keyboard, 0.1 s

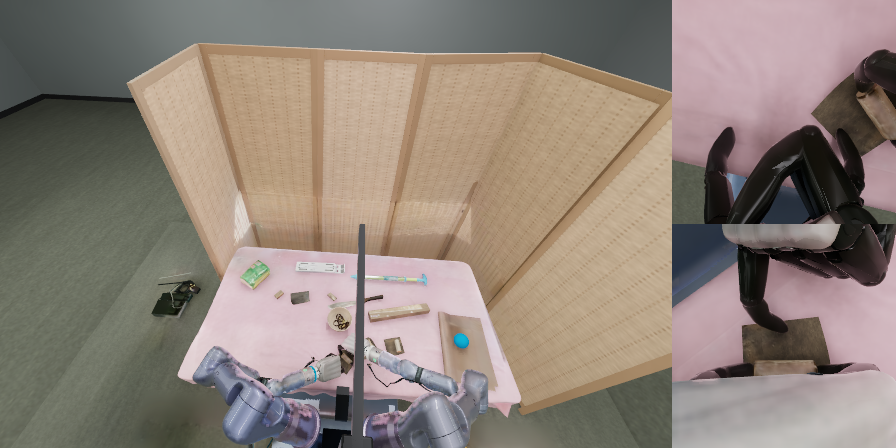R 72 1216 370, -37 85 -38, -72 0 69, 48, tips -11 90 121, -24 131 139, -28 80 91, -40 81 72, -56 80 65. L -11 1218 333, -9 100 -1, 99 9 14, 98, tips 38 69 132, 49 154 131, 42 81 77, 52 80 59, 66 80 48. Camera 1233, 1 72 70, 100 -2 0

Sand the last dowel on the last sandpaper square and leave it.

R> d1 w1 z6 L> a2 f2 s1 z5
